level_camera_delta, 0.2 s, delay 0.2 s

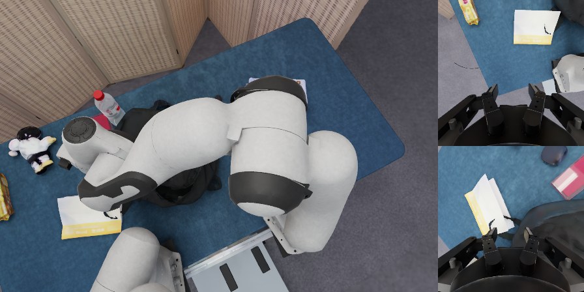R -368 885 156, -20 97 -15, 30 21 93, 55. L -544 727 -166, 2 100 2, 99 -2 16, 60. Camera 1036, 0 96 28, 100 0 0

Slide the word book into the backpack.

R448535480496472501501 L500499500500500500501
